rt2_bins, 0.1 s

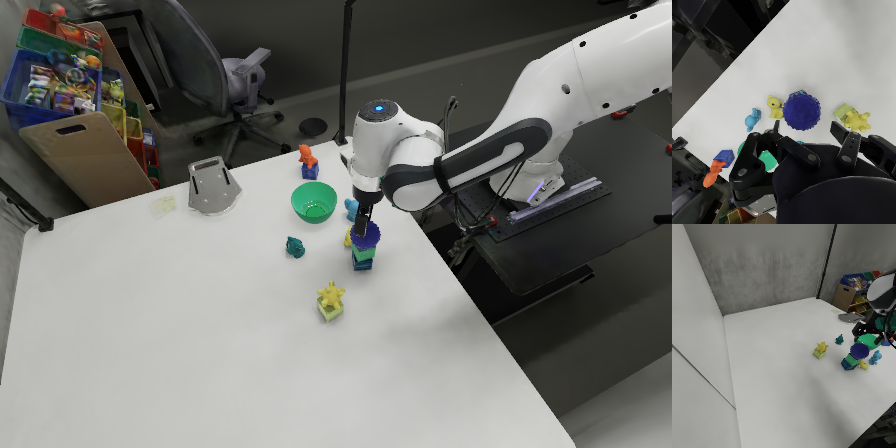R 495 -33 204, -2 -2 -100, 65 76 -2, 88. Camera 774 399 894, -24 -54 -81, -91 41 0

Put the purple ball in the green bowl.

0 128 128 128 128 127 128 0
